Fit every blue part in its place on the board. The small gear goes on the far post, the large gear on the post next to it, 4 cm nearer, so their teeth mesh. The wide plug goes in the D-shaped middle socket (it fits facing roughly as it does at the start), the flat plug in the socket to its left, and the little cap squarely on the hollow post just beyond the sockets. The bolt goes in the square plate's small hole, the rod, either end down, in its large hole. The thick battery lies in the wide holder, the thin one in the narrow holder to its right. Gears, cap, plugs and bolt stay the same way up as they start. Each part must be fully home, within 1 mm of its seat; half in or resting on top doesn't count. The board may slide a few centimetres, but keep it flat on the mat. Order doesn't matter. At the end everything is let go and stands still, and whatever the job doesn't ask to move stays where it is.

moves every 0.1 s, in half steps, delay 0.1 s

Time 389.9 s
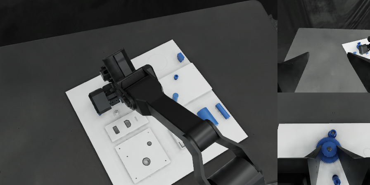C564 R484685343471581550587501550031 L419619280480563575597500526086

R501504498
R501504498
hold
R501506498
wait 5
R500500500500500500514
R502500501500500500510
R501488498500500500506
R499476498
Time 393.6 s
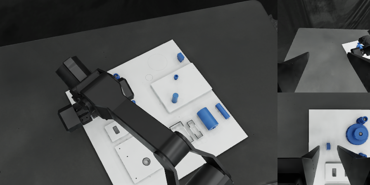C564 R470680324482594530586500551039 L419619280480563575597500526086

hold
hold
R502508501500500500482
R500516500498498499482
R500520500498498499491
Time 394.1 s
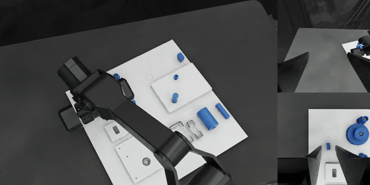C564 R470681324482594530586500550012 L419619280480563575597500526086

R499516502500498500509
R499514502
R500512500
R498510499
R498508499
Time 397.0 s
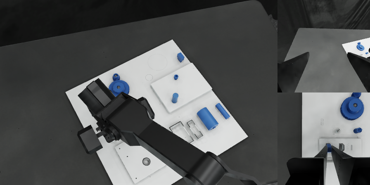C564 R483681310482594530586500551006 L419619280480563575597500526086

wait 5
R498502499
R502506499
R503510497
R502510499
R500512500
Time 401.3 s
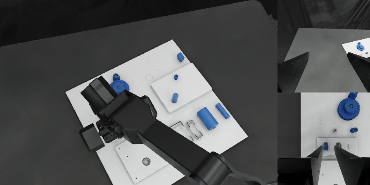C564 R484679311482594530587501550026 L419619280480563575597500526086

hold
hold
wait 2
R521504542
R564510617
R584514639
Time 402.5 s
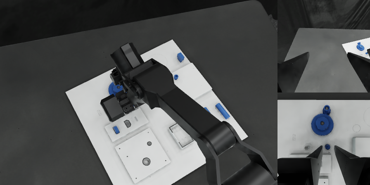C564 R495681331481594530586501550026 L419619280480563575597500526086

hold
hold
R500512500
R500520500501502498500
R500524500
R498522499
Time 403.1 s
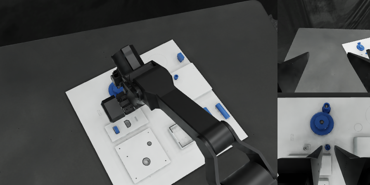C564 R495684331482594530587501550026 L419619280480563575597500526086

R500520500
R500514500
R502510501
R500508500
R500506500498500499482
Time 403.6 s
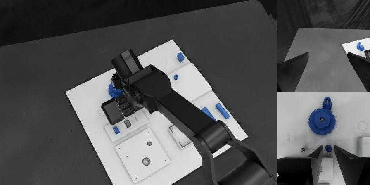C564 R495687331482594530587501550026 L419619280480563575597500526086

R500502500500500500482
R500502500500500500494
hold
R500492500
R501486498
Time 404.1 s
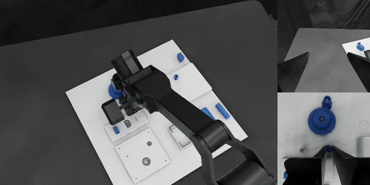C564 R495687331482594530587501550010 L419619280480563575597500526086

R493472496
R486460492
R488472492
R497490497
hold
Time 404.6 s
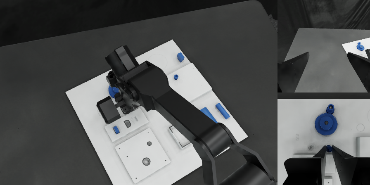C564 R493681330482594530587501550010 L419619280480563575597500526086

hold
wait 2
R479500487500484500500
R437494461500456500500
R426492453502448499500
R458496473500470500500
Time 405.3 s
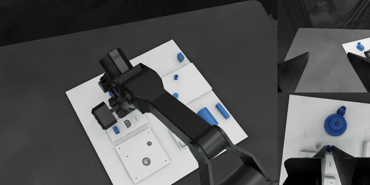C564 R484680324475594525573501569010 L419619280480563575597500526086

R491500495500492500500
hold
hold
hold
hold
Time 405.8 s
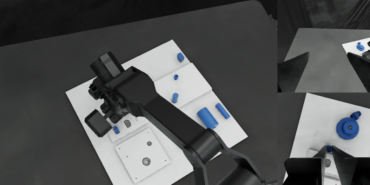C564 R483680323475594524571501570010 L419619280480563575597500526086

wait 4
R502502501
R501506498
R501510498
R501508498
R500506500
R502506501
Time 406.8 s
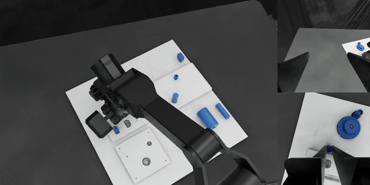C564 R483682323475594524571501571010 L419619280480563575597500526086

R500508500
R500510500
R500510500
R500506500
R502508499
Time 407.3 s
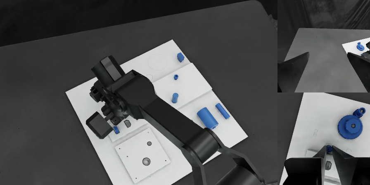C564 R483684323475594524571501571010 L419619280480563575597500526086

R502508499
R502506499
R501504498
R502504499
hold
R502504499
hold
R501502498498500499510
R501502498498500499510
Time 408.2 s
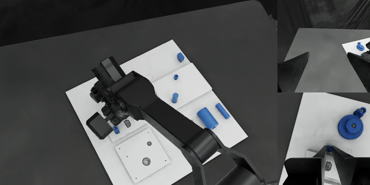C564 R483684323475593525571501570013 L419619280480563575597500526086

R502480499500500500507
R500454500
R505452506
R507464510
R506482508
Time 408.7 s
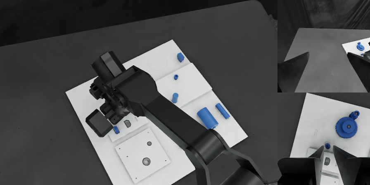C564 R485678324475594524571500570020 L419619280480563575597500526086

R501492502
hold
R498496501
R499496502
R498494501
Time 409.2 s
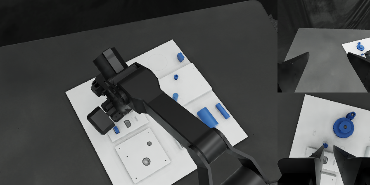C564 R485677324475594524571501570020 L419619280480563575597500526086

hold
hold
R514500525501504502500
R554500585505512506500
R614504652510522509500
R668504687516528511500
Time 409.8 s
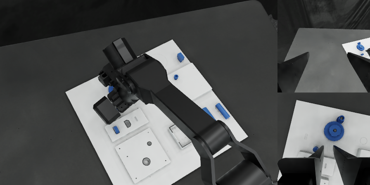C564 R495678339474592529576501565020 L419619280480563575597500526086

R699506681517528511500
R693506646516524509500
R635506588511516505500
R555502533504506501500
R505500506
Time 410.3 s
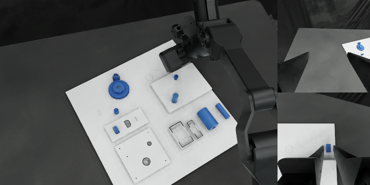C564 R532679370474586543586501550020 L419619280480563575597500526086

R494500498
hold
hold
hold
hold
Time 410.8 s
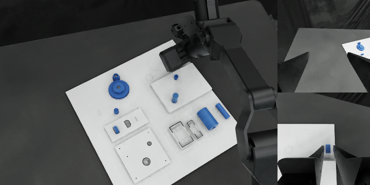C564 R531679369474586543586501551020 L419619280480563575597500526086

hold
R500508500
R499516502
R500520500
R500520500
R500516500
R500510500
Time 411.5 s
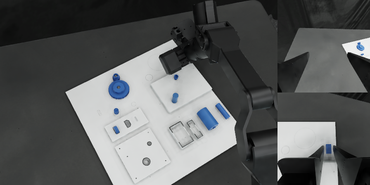C564 R531683369474586543586501551020 L419619280480563575597500526086

R500510500
R500510500
R500506500500500500487
R500504500500500500487
hold
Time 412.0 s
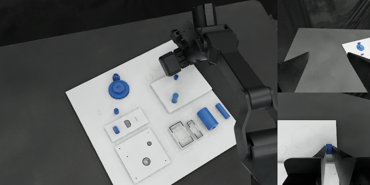C564 R531685369474586543586501551010 L419619280480563575597500526086

hold
R501492498
R501486498
R497478495
R492474491
R494482492
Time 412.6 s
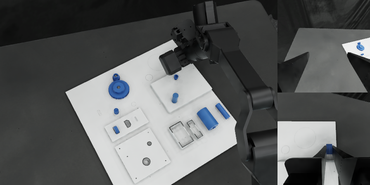C564 R531681369474586543586501551010 L419619280480563575597500526086

R499494498
hold
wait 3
R491500495
R470498481
R439496459
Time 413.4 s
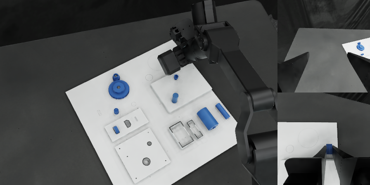C564 R528681367474587543586501551010 L419619280480563575597500526086

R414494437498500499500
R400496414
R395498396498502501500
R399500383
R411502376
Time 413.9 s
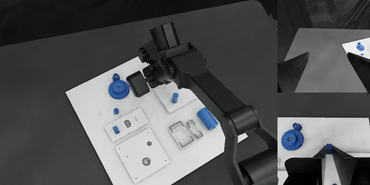C564 R504680344474587542586501551010 L419619280480563575597500526086

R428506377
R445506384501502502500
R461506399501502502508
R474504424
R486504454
